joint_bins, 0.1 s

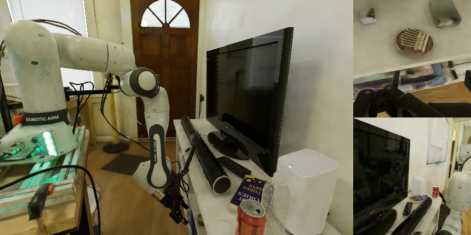R joints 10 96 -8 -84 -147 139 10, 486 -70 -251, 62 -34 -71, -47 -88 1, 88. Camera 167 -666 433, 39 88 -27, 92 -40 0

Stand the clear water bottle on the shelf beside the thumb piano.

129 123 129 117 131 125 131 255
